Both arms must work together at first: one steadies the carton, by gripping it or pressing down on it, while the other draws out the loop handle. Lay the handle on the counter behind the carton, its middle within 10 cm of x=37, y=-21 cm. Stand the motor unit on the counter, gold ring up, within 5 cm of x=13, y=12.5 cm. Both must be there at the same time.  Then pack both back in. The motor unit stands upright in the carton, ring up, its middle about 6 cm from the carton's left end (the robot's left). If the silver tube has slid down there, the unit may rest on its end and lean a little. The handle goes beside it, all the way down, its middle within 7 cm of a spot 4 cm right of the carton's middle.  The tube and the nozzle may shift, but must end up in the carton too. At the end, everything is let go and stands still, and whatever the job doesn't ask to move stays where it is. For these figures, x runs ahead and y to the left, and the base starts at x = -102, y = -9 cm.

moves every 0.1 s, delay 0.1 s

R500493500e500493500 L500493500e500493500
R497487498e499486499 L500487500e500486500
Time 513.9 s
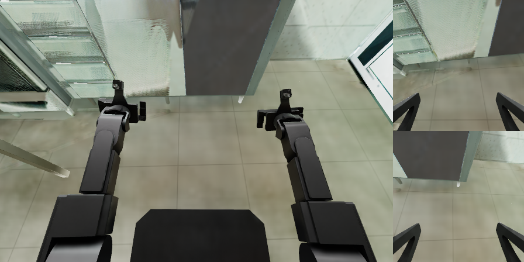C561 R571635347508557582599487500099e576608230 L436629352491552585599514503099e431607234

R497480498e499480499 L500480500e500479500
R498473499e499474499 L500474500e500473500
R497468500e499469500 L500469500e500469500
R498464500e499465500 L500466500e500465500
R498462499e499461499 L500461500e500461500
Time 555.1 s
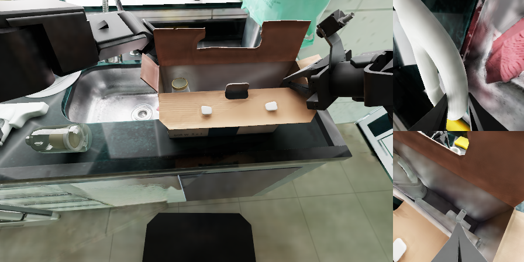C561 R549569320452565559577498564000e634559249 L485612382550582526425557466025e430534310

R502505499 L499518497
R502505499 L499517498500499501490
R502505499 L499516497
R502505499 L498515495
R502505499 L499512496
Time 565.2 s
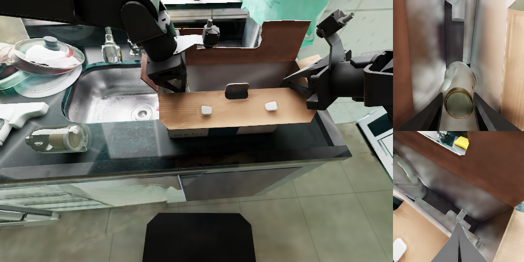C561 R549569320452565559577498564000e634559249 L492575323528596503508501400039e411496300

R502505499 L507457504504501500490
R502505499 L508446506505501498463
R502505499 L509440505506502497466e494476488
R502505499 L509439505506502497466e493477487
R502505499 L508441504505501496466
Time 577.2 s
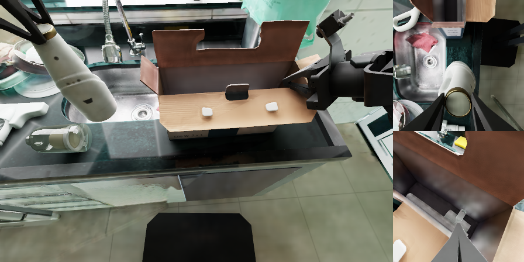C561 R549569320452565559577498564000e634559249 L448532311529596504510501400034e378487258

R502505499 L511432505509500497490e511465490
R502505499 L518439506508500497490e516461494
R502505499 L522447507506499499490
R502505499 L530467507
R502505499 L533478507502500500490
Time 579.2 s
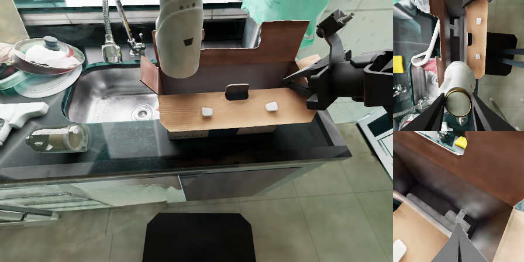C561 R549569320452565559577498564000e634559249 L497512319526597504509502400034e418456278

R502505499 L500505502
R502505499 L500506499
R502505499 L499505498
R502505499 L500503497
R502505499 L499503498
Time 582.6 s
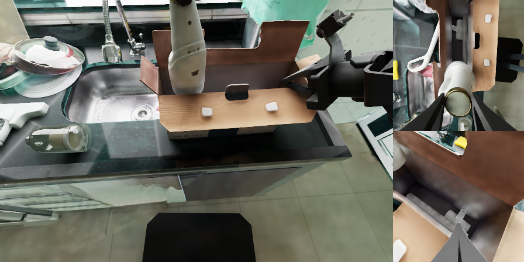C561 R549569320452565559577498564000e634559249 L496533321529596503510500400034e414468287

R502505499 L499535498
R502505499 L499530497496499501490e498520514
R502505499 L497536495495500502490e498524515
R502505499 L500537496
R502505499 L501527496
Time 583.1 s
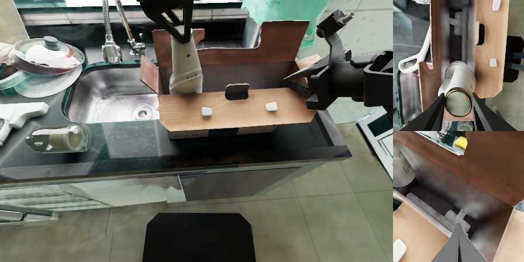C561 R549569320452565559577498564000e634559249 L497546322530595505510502400034e414475292

R502505499 L500530494497500501490
R502505499 L501533496
R502505499 L500533494496501502490
R502505499 L500531492496501502490e501522512
R502505499 L502524495e500521510
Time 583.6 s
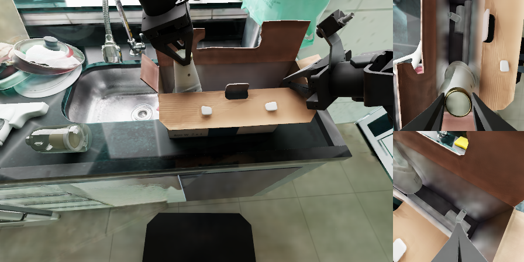C561 R549569320452565559577498564000e634559249 L496558323529596505511502401034e414482296

R502505499 L504519494
R502505499 L503516495
R502504499 L503514496
R502505499 L503515496499501501490
R502505499 L502516496
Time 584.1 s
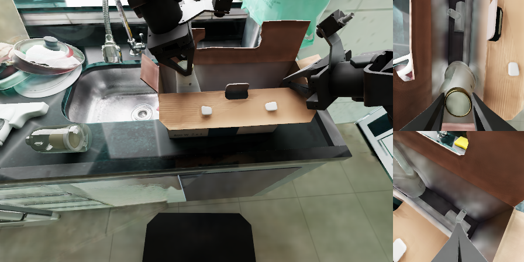C561 R549569320452565559577498564000e634559249 L496563323530595505511502401034e414487298

R502505499 L502516495
R502505499 L503516495
R502505499 L503514495e503512506
R502504499 L503511495498501501515e502510505
R502504499 L504507495498501500515
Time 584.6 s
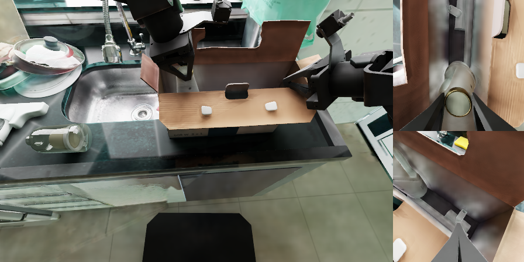C561 R549569320452565559577498564000e634559249 L496567323529596505510502401035e414489299

R502505499 L503504496499501500514
R502505499 L500508495
R502505498 L499509495
R502505498 L499508496
R502505498 L500506497
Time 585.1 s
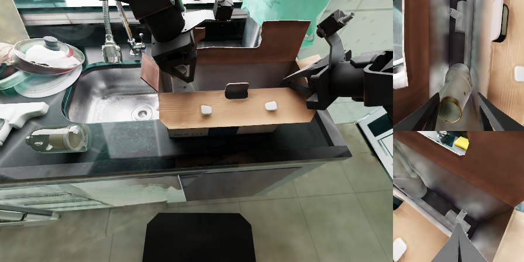C561 R549569320452565559577498564000e634559249 L497566323530595506510503401048e414490300

R502505498 L500506497
R502505498 L500504497
R502505498 L500502498
R502505498
R502505498
R502505498
R502505498
R502505499
R502505498
R502504499
R502505499
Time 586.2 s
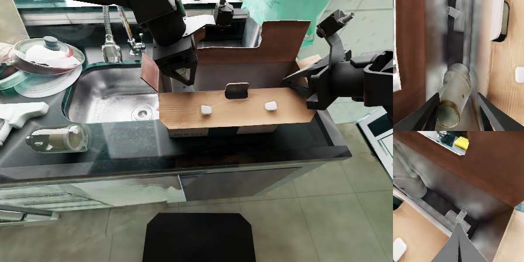C561 R549569320452565559577498564000e634559249 L497567323530595505510502401049e414489299

R502504499
R502505499
R502505499 L500486499
R502505499 L500472500
R502505499 L501451500
R502505499 L502434505504500498500
R502505499 L502432509506501498500
R502504499 L499439512506501498500e489482484
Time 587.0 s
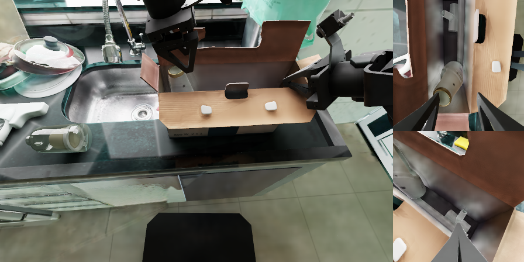C561 R549569320452565559577498564000e634559249 L497549319526597501505500400049e413482296

R502505499 L495451520507503497496e489492489
R502505499 L495459526509506495500
R502505498 L490470533510506498500
R502505499 L489473536512508498500
R502505498 L489477539513509497500
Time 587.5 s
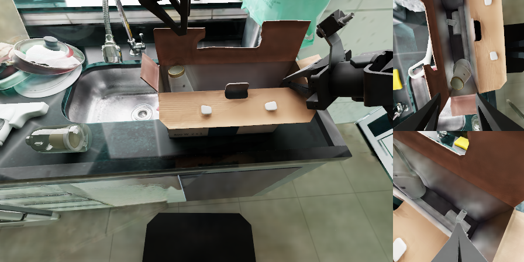C561 R549569320452565559577498564000e634559249 L495539327527596507487511401045e412481294

R502505498 L490482539512510496500
R502505498 L488487539510510497500
R502505498 L488491539510510497500
R502505498 L489489540511511496500
R502505498 L492489537510512496500
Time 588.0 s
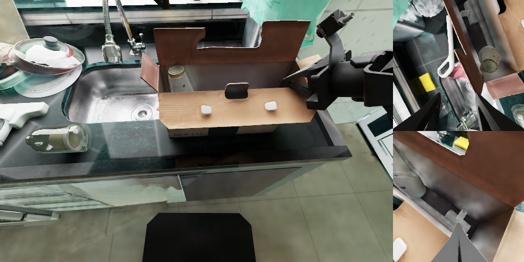C561 R549569320452565559577498564000e634559249 L489538342532593517461530413045e411487296

R502505498 L492489537510511497500
R502505498 L492488536510511496500
R502505498 L493488535510511495500e503544515
R502505499 L495490532508512494500
R502505498 L499493529507512493500
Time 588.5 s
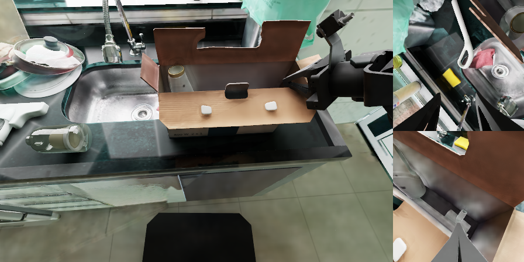C561 R549569320452565559577498564000e634559249 L482539360535590527439544434045e412499301

R502505499 L500491523507513493500
R502505498 L497496521509515497500e495465490
R502505498 L485504519509512504500e496467491
R502505498 L480505524509508502500
R502505498 L484510523507507500500
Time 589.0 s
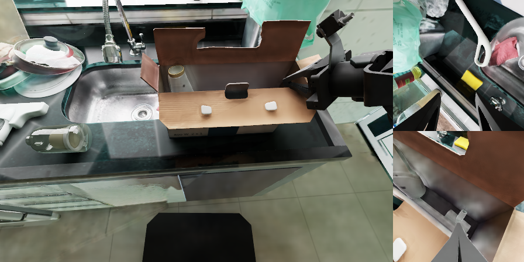C561 R549569320452565559577498564000e634559249 L484544370547584526427554458045e414499303

R502505498 L484516524506504500500
R502505498 L484521523505503499500
R502505499 L486531517
R502505498 L488533514501498500500
R502505499 L492524512
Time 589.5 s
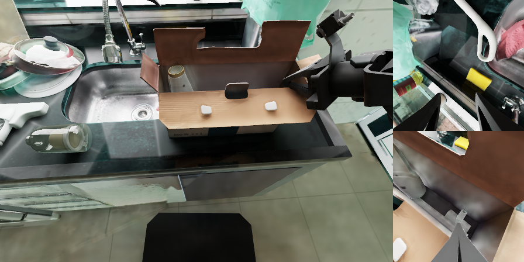C561 R549569320452565559577498564000e634559249 L482558378550582528423557470045e415504304

R502505499 L492524510501498499507
R502505499 L495526510501498499507
R502505499 L496532509
R502505498 L497520508
R502505499 L496518508
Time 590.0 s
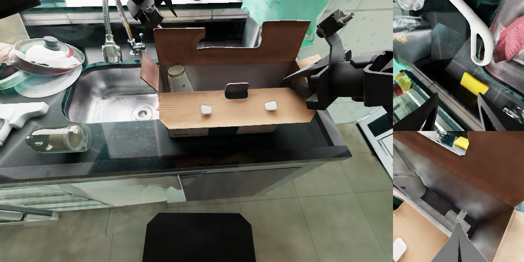C561 R549569320452565559577498564000e634559249 L482574379550582527424557469051e416514306

R502505498 L496521511502498499500
R502505499 L496532509
R502505499 L496523507
R502504498 L496519507500497500500
R502504499 L496520509502497500500
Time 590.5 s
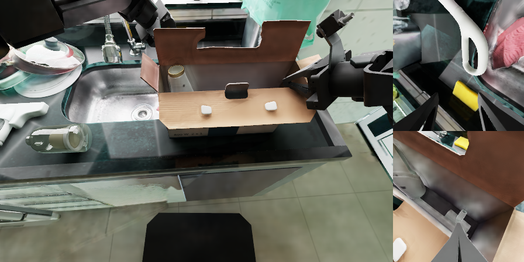C561 R549569320452565559577498564000e634559249 L483586381551582528424558470051e419522307

R502505499 L496529506
R502505499 L496522504
R502505499 L495515506
R502505498 L495509509502498500500
R502505498 L495512506
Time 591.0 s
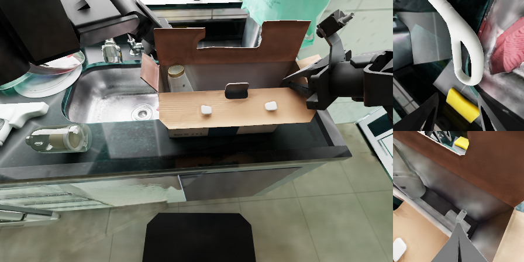C561 R549569320452565559577498564000e634559249 L484600380551582528424557470051e422528308

R502504498 L495511505
R502505498 L494507506
R502504499 L494503507
R502505499 L494503507
R502504499 L495503507
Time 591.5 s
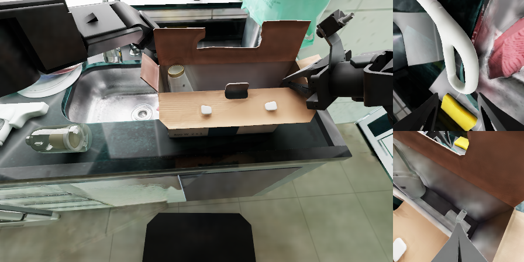C561 R549569320452565559577498564000e634559249 L484605380551582528424557470051e424532308

R502505499 L495503506
R502505499 L495503506
R502505499 L494500507
R502505498 L494497507
R502505499 L494495508
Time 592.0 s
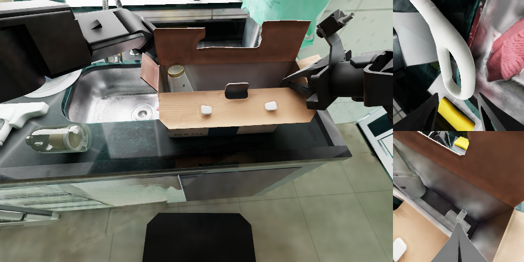C561 R549569320452565559577498564000e634559249 L484608380550582528424557470051e424533308

R502505498 L494494508
R502505499 L494494507
R502505498 L495494507
R502505498 L496494506
R502505499 L497495505
R502505499 L499495503
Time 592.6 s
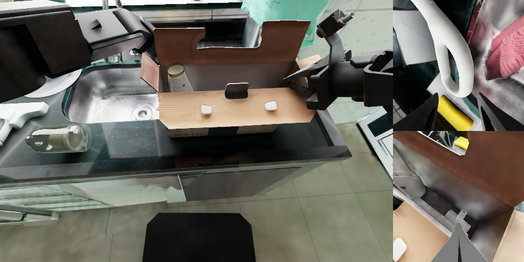C561 R549569320452565559577498564000e634559249 L483608381550582529424557469051e424533308

R502504499 L499496502
R502504499 L499497502
R502504499 L499496502
R502504499 L499497502
R502504499 L500497501
R502504499 L500497501
R502505499 L500497501
R502504499 L500497501
R502504499 L500497501
R502505499 L500498500
R502504499
R502505499
R502504499
R502505499 L500509500
R502504499 L501519500500499499500
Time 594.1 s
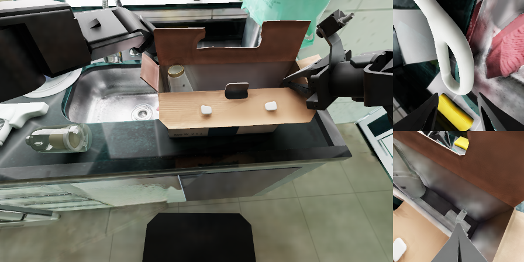C561 R549569320452565559577498564000e634559249 L483607382550581530424558470051e425534308

R502505499 L500526499
R502504499 L503532495
R502505498 L505527497
R502505499 L505521499
R502504499 L505519499
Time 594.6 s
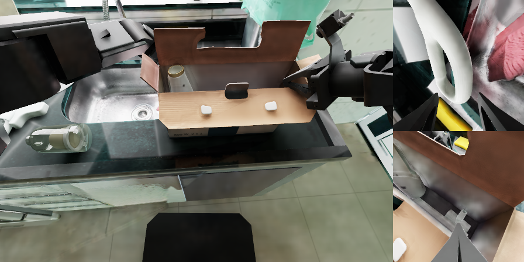C561 R549569320452565559577498564000e634559249 L485614384551580532425559469051e429538309

R502505498 L505521498
R502504499 L503518496
R502505498 L501513495
R502504499 L499510495499500501460
R502504499 L499510495499500501460
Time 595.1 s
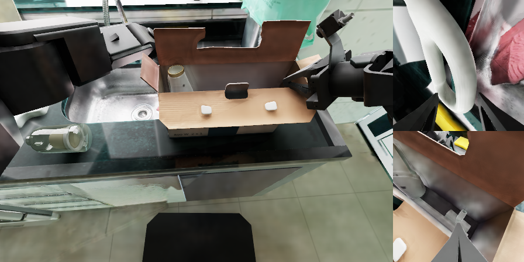C561 R549569320452565559577498564000e634559249 L486617385550580532425559469037e433539309

R502505499 L500510494498500500464
R502504499 L500510493498500500478
R502504499 L500509494498500500478
R502504499 L500508494498500500478
R502504499 L501498495
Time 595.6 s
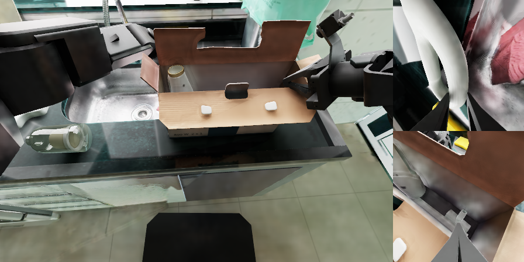C561 R549569320452565559577498564000e634559249 L486617385551580532426559469022e432538309

R502504499 L501488495
R502504499 L499465498
R502504499 L497443503
R502504499 L496424511504502499500
R502505499 L500500500500500500500
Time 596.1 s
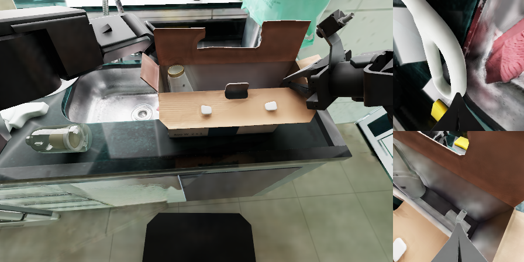C561 R549569320452565559577498564000e634559249 L484604384549582530425557467000e429535309

R502504499 L500500500500500500500
R502504499 L497510491496499502500
R502504499 L500479506
R502504499 L501474511504500498500
R502504499 L501479509503500498500
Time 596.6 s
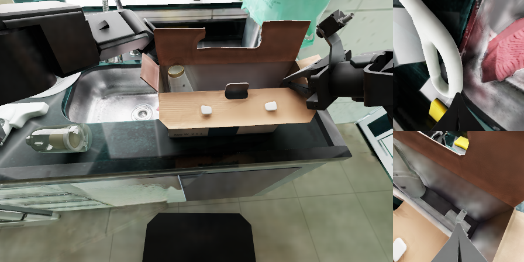C561 R549569320452565559577498564000e634559249 L484611381546585526424553464000e428534309

R502505499 L501481508503501498500
R502505499 L500484507
R502505499 L500492503
R502504499 L501497500
R501505499 L501498500
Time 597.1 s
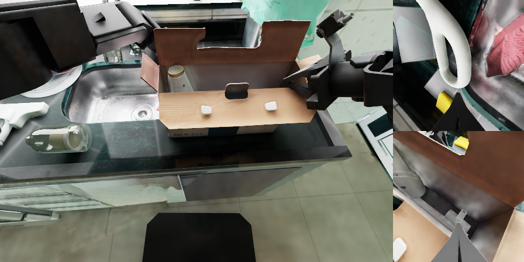C561 R549569320452565559577498564000e634559249 L484606383548583528424555465000e427532309

R502504499
R501504498
R502504499
R501504498 L502500500501499500517
R502504499 L503502499501498500517
R501505498 L506504496501498499531
R502505499 L506507494501498499520
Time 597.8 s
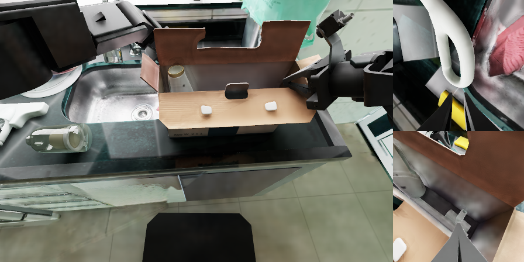C561 R549569320452565559577498564000e634559249 L485605384548582533426557466029e427532309

R501505498 L505511493500498499527
R502504499 L505517491499499500519
R501505498 L503523490499499500512
R502505499 L503525491
R501504498 L504527492
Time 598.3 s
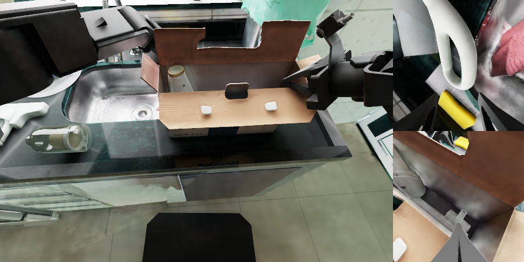C561 R549569320452565559577498564000e634559249 L486609383548581535427558465053e427535309

R501504499 L503525496
R501504498 L501520498
R501504498 L503518499
R501505498 L504518499
R501505498 L504518498
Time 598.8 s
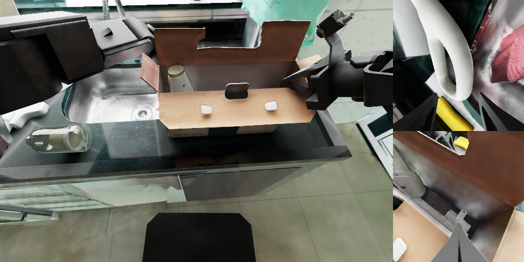C561 R549569320452565559577498564000e634559249 L487613384549580535428559465053e429538309

R501505498 L504518498
R501505498 L503518498
R501504498 L504518498
R501505498 L503517496
R501505498 L501515496
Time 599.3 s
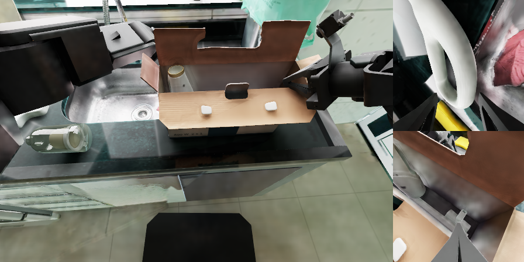C561 R549569320452565559577498564000e634559249 L489615385549580535428560464053e433539309

R501505498 L499513495
R501505498 L499512495
R501505498 L500512495
R501505498 L500512495
R501505498 L501510495
